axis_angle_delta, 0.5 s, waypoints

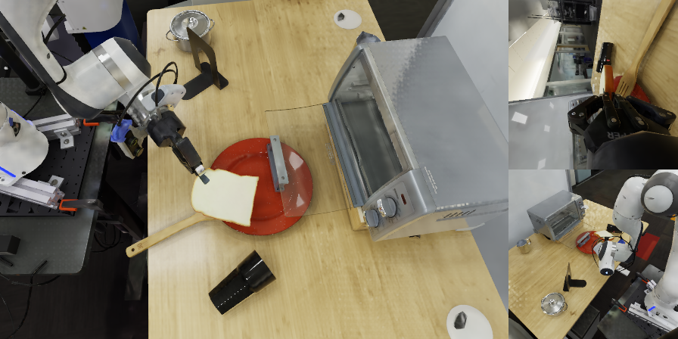R 484 -127 110, 61 -75 -24, -15 19 -97, 9. Camera 580 -418 747, 1 44 -90, 100 -2 0

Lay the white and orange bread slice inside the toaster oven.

position: 15.2 7.1 5.1; rotation: -0.05 -0.01 1.00 17.6; gripper: 0.0
